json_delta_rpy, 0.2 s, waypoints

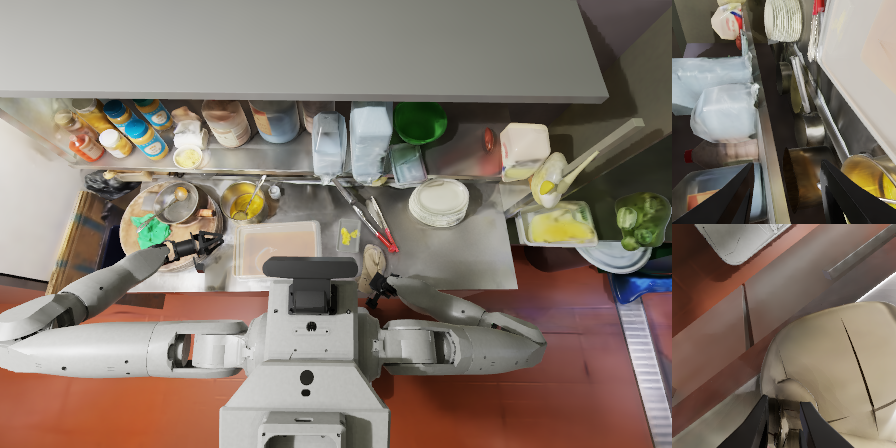R 228 -228 23, 12 18 -98, 56 80 22, 17. L 363 380 295, 35 -90 -25, -9 23 -97, 41. Camera 28 -48 1410, 33 0 -94, 0 -100 0

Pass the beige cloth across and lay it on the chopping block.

{"right": {"position": {"x": 0.0, "y": 0.0, "z": 40.0}, "rotation": {"roll": -0.1, "pitch": 0.3, "yaw": 0.0}, "grip": 0.00}, "left": {"position": {"x": -0.1, "y": -50.0, "z": 0.0}, "rotation": {"roll": 0.0, "pitch": 0.2, "yaw": -0.2}, "grip": 0.47}}
